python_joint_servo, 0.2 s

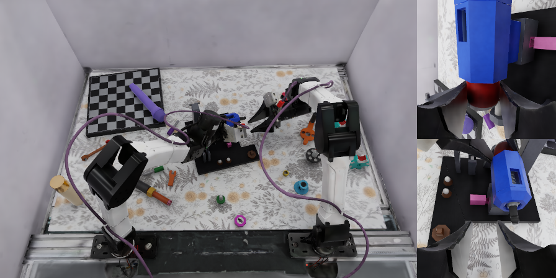R joints 5 131 100 -79 -76 -119, 387 -115 107, -17 96 -23, 97 21 14, 32. L joints -43 104 59 8 -12 53, 394 28 98, 72 -38 -58, -67 -19 -72, 40. Camera -181 24 963, 51 2 -86, 0 -100 -2
right.servo_j([0.083, 2.295, 1.751, -1.381, -1.328, -2.080])
right.gripper.move(0.032)
left.servo_j([-0.747, 1.819, 1.037, 0.144, -0.213, 0.919])
left.gripper.move(0.040)

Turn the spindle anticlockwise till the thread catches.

left.servo_j([-0.799, 1.849, 0.900, 0.476, -0.349, 1.043])
left.gripper.move(0.025)
